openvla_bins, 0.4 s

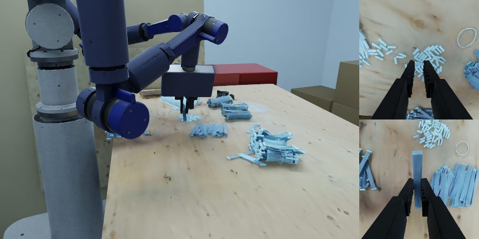R 15 -33 961, -7 76 65, 99 1 10, 9. L 38 -52 1112, 3 96 28, 47 24 -85, 12. Camera 365, 0 -94 -33

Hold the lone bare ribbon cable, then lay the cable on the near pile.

127 113 128 165 122 132 11 124 123 120 119 184 137 24
